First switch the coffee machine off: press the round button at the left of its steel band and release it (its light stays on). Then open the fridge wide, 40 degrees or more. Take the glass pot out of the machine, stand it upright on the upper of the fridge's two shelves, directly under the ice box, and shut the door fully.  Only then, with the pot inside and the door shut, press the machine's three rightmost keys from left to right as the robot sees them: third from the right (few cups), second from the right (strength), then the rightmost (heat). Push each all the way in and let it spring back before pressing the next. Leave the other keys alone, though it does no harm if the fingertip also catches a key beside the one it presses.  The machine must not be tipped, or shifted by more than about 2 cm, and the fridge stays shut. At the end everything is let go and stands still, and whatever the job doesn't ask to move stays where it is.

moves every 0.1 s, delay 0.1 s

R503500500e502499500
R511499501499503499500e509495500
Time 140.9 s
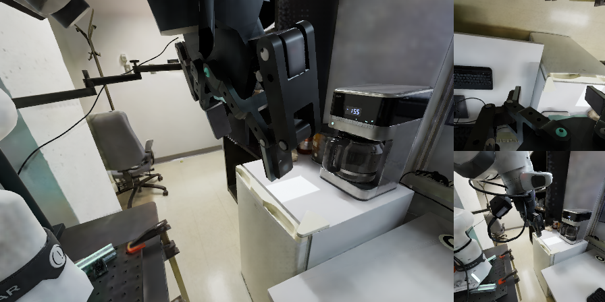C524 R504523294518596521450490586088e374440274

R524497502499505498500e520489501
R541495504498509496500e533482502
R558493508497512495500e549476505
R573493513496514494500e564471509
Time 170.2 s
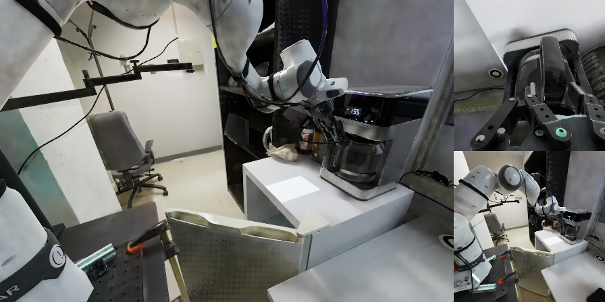C524 R591567402550587506487501599049e469467338

R509510506
R507509506
R506508506
R506508505
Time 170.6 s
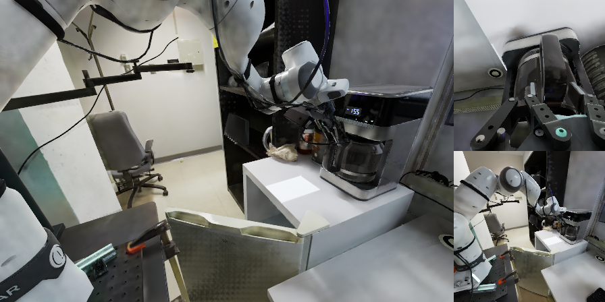C524 R592568403550587506487501599049e470469338

R506508505
R506507505
R505506504
R503503502
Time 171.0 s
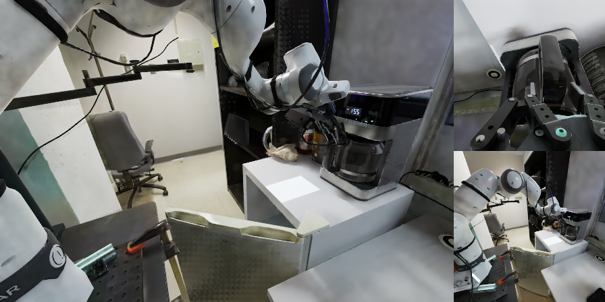C524 R593570404549587506487500599049e471471339

hold
hold
R499497499
R498498499
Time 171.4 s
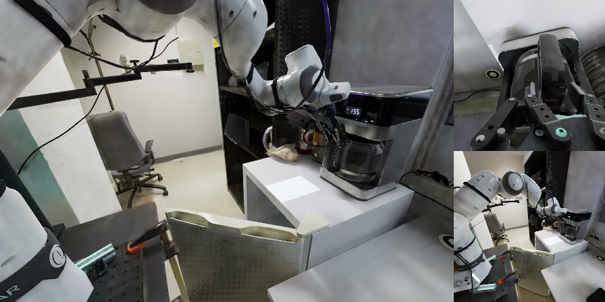C524 R594570404549587506487500599049e472472339

R498499499
R498499499
R498499499
R498499499
R498499499
R498499499
R498499499
R498499499
R498499499
R498499499
R498499499
R498500499
R498500499
hold
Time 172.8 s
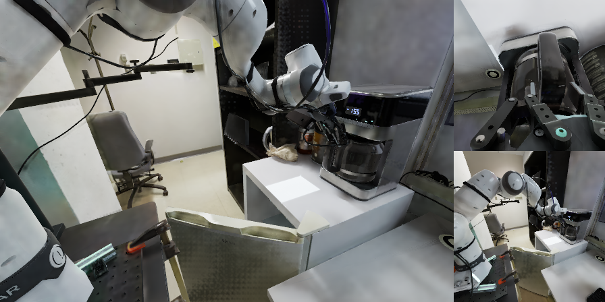C524 R593570404549587506487500599049e472472339

hold
hold
hold
hold
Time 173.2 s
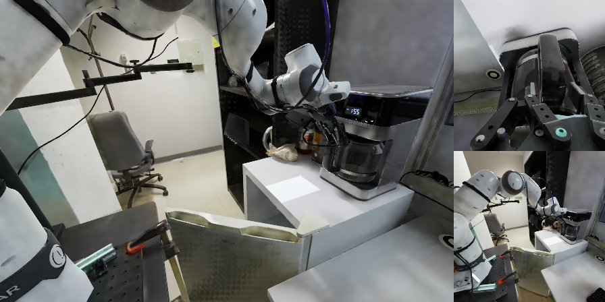C524 R593570404549587506487500599049e471472339

R500500501500500499460
R500500501500500499460
R500500501500500499460
R501500500500500499463
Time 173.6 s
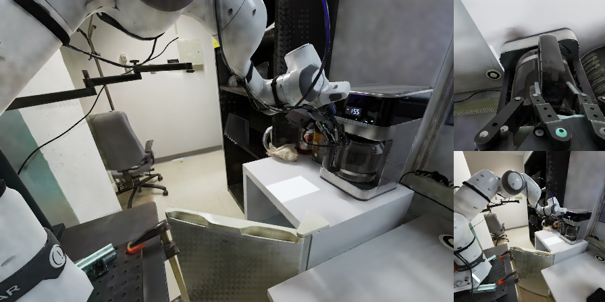C524 R593570404548587506487500599034e471472339

R501499500500500499470
R501499500500500499470
R501499500500500499470
hold
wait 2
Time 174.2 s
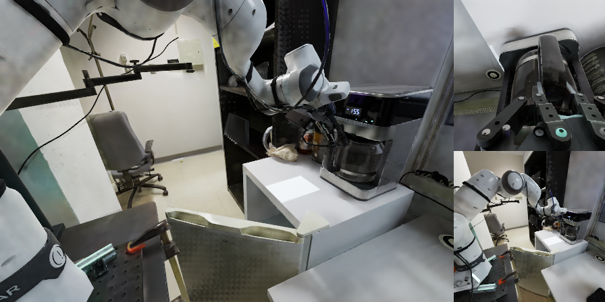C524 R593570404549587506487501599031e471472339

hold
R499498499
R496497498
R489496495500501502490
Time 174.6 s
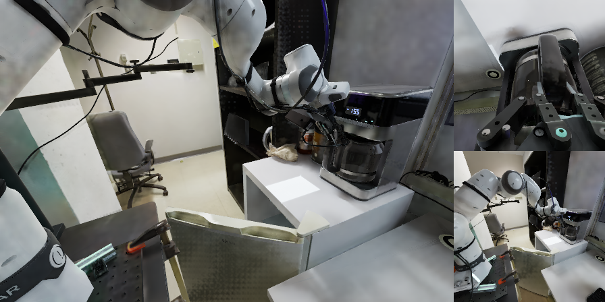C524 R593570404549587506486501599031e471471339

R483494493500501504490
R475493490499501507490
R469492489499501510490
R466489488499501512490
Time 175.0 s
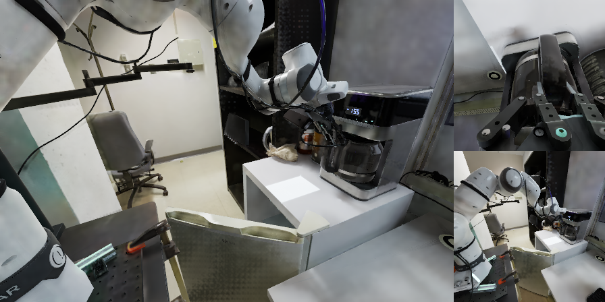C524 R590570403548588506487501599031e470468339

R464486488499500513490
R468480488499499512490
R472475489499499511490
R477470491500499510490
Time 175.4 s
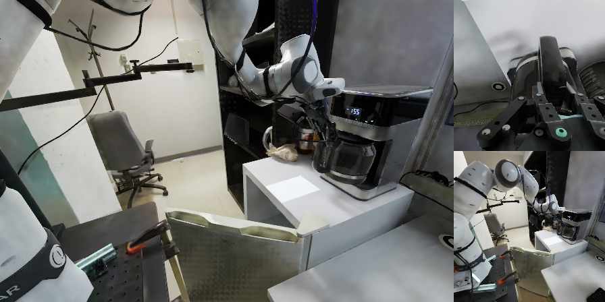C524 R582567400540592504488501599031e467462336

R481465493500499508490
R484462495501499506490
R486460496501499504490
R484461495501498502490
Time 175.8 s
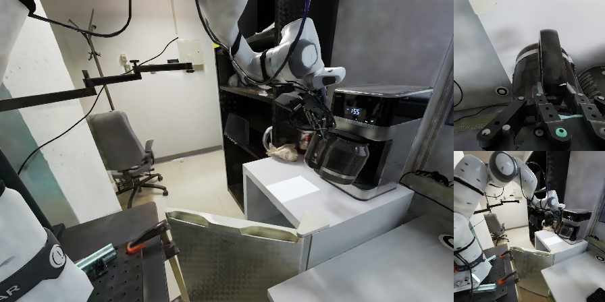C524 R577560398534594503488501599031e464456333

R481462494
R481470494501498501490
R483476495
R486480496501499500490
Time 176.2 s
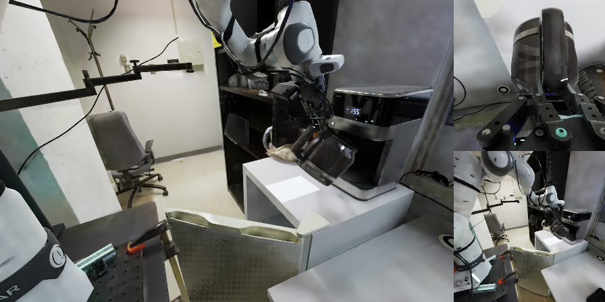C524 R573552396534594504488501599031e460451330

R489483498
R492483499501499498490
R495484500
R499485501
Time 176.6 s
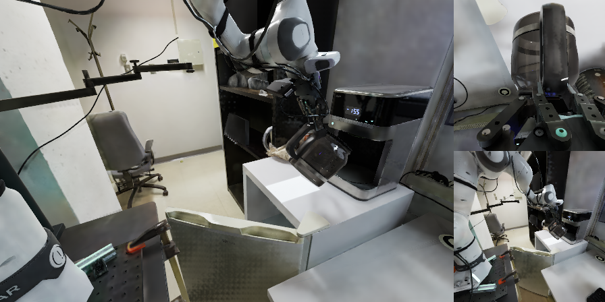C524 R569551394533594504488501599031e457447328

R502486501
R504486502
R505487503
R506487503
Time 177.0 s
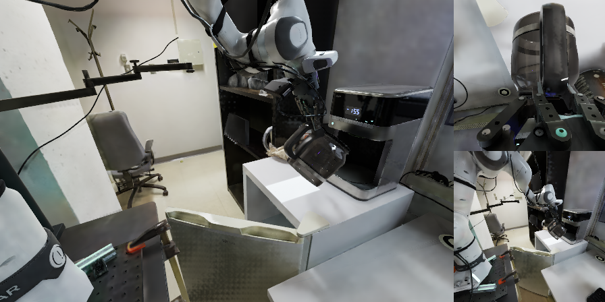C524 R567550394533594504487500599031e456446327

R505488503
R504491502
R503495501
R502499501
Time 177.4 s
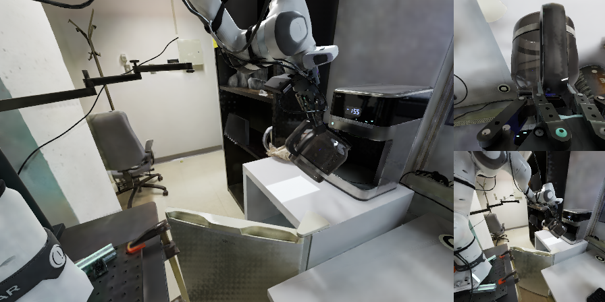C524 R568547394535593505487500599031e455446326

R502502501
R502502501
R502502501
R502502501
R502502501
R502502501
R502502501
R502502501
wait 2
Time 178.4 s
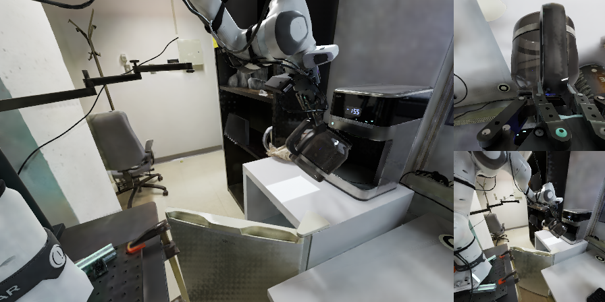C524 R568547395535593505487500599031e455446327

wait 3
R499500498
R499500498
hold
hold
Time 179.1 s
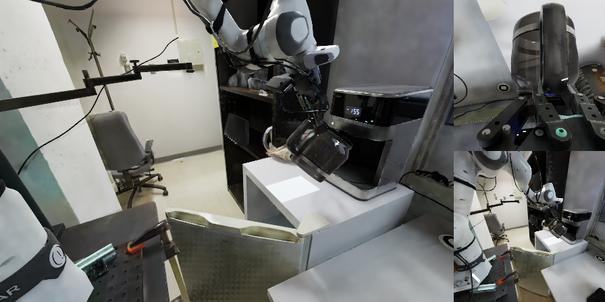C524 R569547395535593505487500599031e456446327

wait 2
R487497500
R476496500
R462494500500501499490
R449492499
R445490498
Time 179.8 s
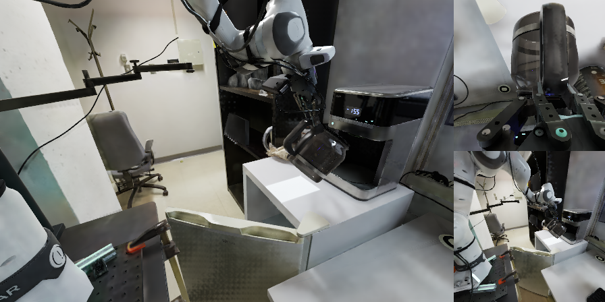C524 R565547395535593504488501599031e454445326

R443490496501501498490
R443491494502501497490
R447492493502501496490
R446495494503501496490
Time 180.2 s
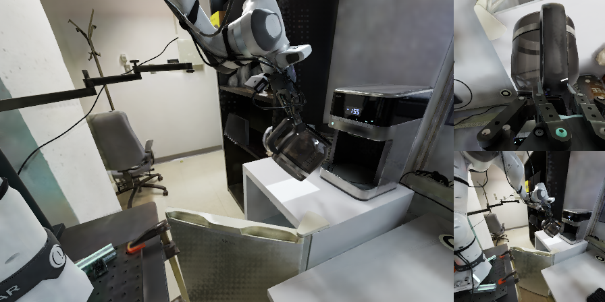C524 R551546397536593502489502599031e446439324

R444497496503501496490
R447498497503501496490
R446500498503501496490
R446501499503501496490
